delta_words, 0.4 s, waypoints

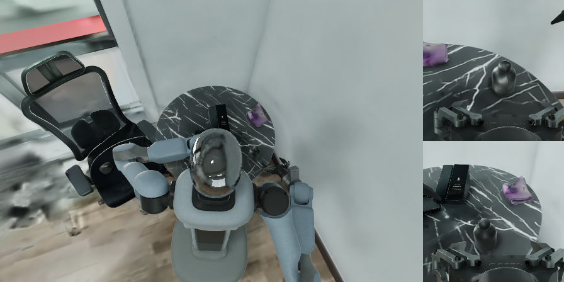R 346 1128 481, -22 58 78, 96 1 26, 103. L 169 1165 561, 73 64 22, 29 0 -96, 103. Camera 1282, 1 88 47, 100 -1 0

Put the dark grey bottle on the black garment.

L right 20 down 1 near 4 cw 2
